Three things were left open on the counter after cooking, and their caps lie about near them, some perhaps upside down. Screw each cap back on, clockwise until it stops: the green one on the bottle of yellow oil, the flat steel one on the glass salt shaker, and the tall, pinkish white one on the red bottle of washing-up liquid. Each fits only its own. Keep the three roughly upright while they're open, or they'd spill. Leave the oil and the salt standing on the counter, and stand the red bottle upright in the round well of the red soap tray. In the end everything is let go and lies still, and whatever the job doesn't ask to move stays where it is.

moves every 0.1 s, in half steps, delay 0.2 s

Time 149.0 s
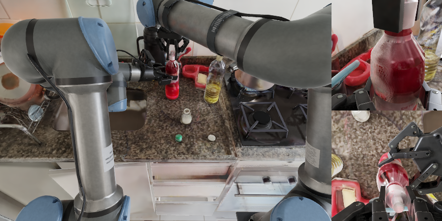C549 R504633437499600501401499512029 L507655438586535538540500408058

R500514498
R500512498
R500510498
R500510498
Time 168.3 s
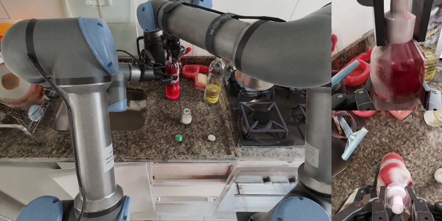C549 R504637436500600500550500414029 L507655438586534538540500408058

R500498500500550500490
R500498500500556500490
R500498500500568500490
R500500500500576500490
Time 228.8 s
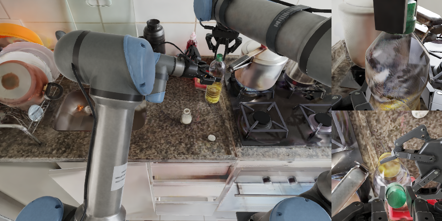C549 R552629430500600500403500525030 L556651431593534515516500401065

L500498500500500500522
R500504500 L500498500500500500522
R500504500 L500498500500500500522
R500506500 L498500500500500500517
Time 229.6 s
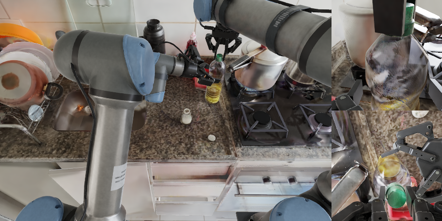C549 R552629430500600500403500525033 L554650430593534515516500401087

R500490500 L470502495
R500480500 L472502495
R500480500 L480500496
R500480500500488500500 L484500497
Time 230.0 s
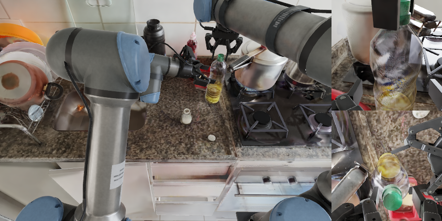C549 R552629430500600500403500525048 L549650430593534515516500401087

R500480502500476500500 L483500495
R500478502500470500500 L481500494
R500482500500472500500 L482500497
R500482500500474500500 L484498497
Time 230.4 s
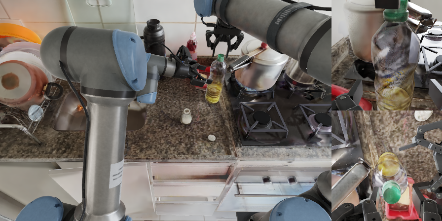C549 R552626430500600500401500514048 L546650429593534515516500401087

R502482500502476500500 L486498498
R502484500502480500500 L487498496
R502478500500472500500 L486492498
R500474500500462500500 L486484498
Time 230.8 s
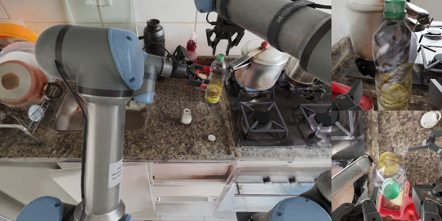C549 R552623430500600500400500500048 L544649429593534515516500401087

R500470502500452500500 L490476498
R500474500500454500500 L494474499
R502478500500470500500 L498484500
R502490500500488500500 L500494500
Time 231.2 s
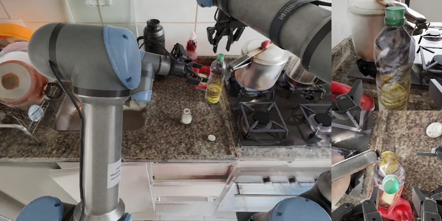C549 R552619430500600500404500472048 L541646428593534515516500401087

hold
hold
hold
R497498493502496500500
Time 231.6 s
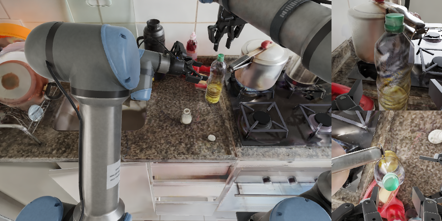C549 R552618430500600500406500467048 L541645428593534516516500401087

R491500474506486503500
R484506444509474504500
R478512417513462504500
R479520401515456505500
R482526397515452505500
R487530404514456502500
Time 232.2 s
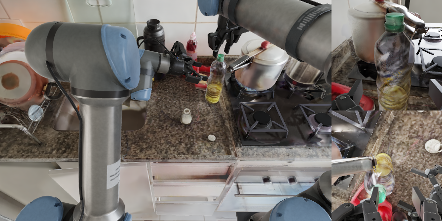C549 R549620417497600507414501448048 L541645428593534516516500401087

R492528419512464502500
R498520445510476502500
R498510475506490501500
R497502493
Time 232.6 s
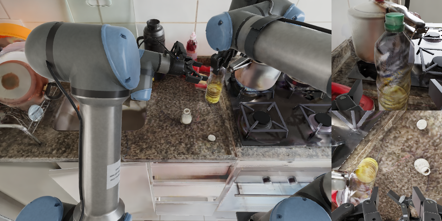C549 R548625402493599513429504430048 L541645428593534515516500401087

hold
hold
hold
R497518495498496500500
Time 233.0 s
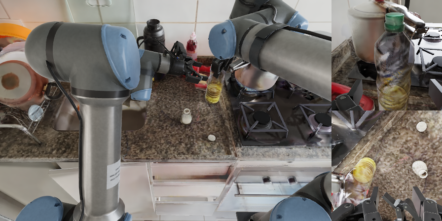C549 R547625401493599514429505429048 L541645428593534515516500401087

R487564481494486497500
R477624459493474495500
R472674432490464490500
R480696407488460490500
R493694391488458490500
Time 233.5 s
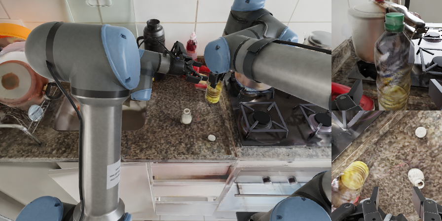C549 R544643395494599510439504421048 L541645428593534515516500401087

R508674388489460492500
R514636401491466492500
R512586431493478495500
R506538469496490497500
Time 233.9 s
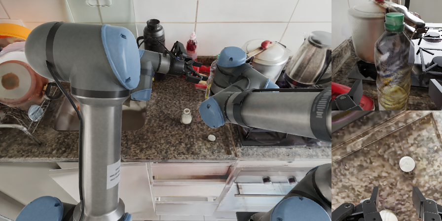C549 R544675376499600501461501408048 L541645428593534515516500401087

R501510492
hold
hold
hold
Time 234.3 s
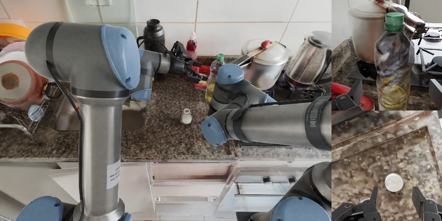C549 R545680372500600500465500406048 L541645428593534515516500401087

R502508498
R502514498
R504520499
R502514500
R502514500
R502512500
R502514498
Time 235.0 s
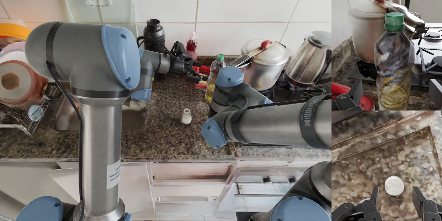C549 R545682372500600500465500406048 L541645428593534515516500401087

R502512498
R500512498
R500512500
R500510500
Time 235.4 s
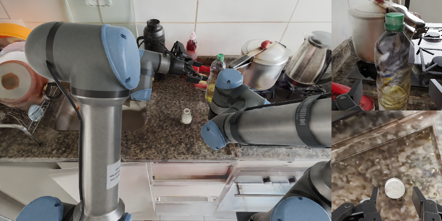C549 R546685372500600500465500406048 L541645428593534515516500401087

R500510500
R502508498
R502508498
R502506500
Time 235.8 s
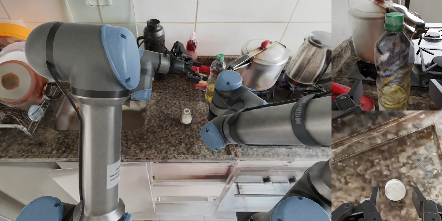C549 R545686372500600500465500406048 L541645428593534515516500401087

R500506500
R500506500
R500506500
R500506500
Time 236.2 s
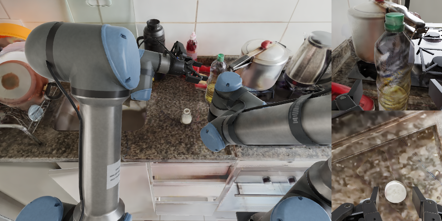C549 R546687372500600500465500406048 L541645428593534515516500401087

R500506500
R500506498
R502506498
R502506498
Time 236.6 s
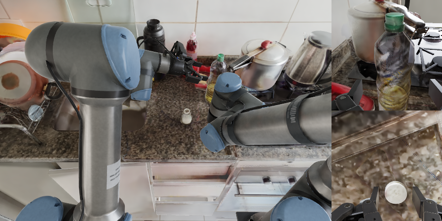C549 R545688372500600500465500406048 L541645428593534515516500401087

R500504500
R500504500
hold
R500502500500500500460
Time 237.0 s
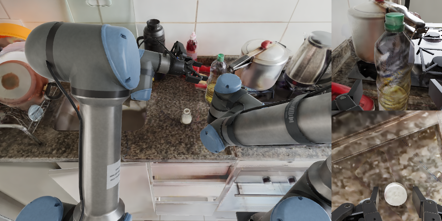C549 R546689372500600500465500406048 L541645428593534515516500401087

R500502500500500500460
R500502500500500500460
R500502500500500500468
R502502498500500500469
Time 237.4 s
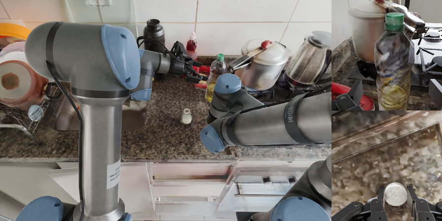C549 R545689372500600500465500406031 L541645428593534515516500401087

R502502498500500500469
R502502498500500500469
R500500500
R500500500
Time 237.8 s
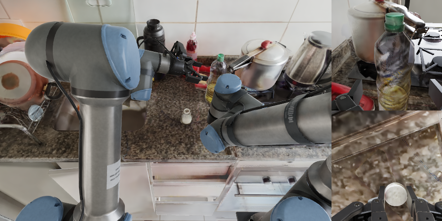C549 R546689372500600500465500406031 L541645428593534515516500401087

R502496498
hold
hold
hold
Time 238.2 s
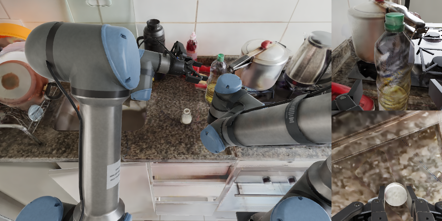C549 R546689371500600500465500406031 L541645428593534516516500401087

hold
R500488500
R500476500
R498466502
R498466502
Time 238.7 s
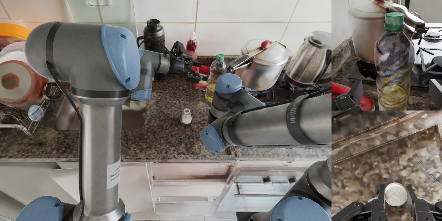C549 R546687371500600500465500406031 L541645428593534515516500401087

R498478502
R500492500
R500500500
hold
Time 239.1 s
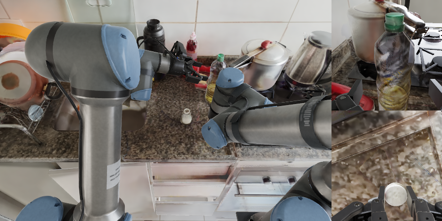C549 R546683371500600500465500406031 L541645428593534515516500401087

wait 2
L488506488
L457520456506500503500
L424534413511500506500
L405536383517502507500
L414534381517502507500
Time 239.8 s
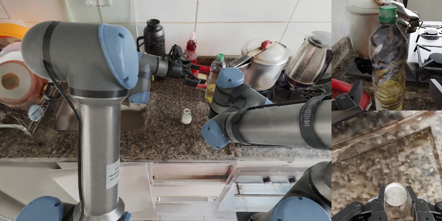C549 R546683372500600500465500406031 L535649421592536516516503401087

L441520412513502504500
L473508457506500501500
L494498489
L500498502
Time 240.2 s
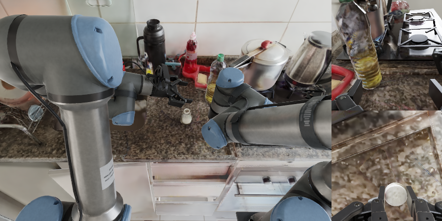C549 R546683372500600500465500406031 L524653404591537518515511402087

hold
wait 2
L481540492496500501500
L445624470488498500500
L416692438480496498500
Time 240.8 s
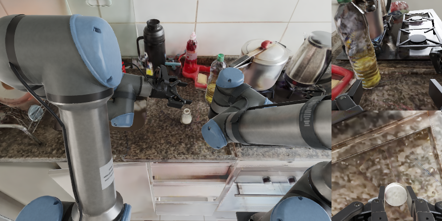C549 R546683371500600500465500406031 L523654404591537518515511402087

L425670434480496496500
L463586459490498498500
L490522488
hold
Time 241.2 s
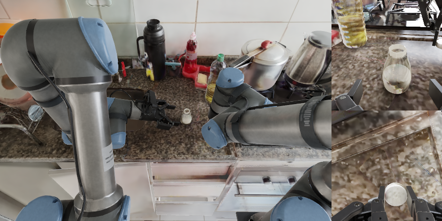C549 R546683371500600500465500406031 L511682394591538516517500401087

hold
hold
R485490514500492500490
R449462546500474500490
R403426584500450500490
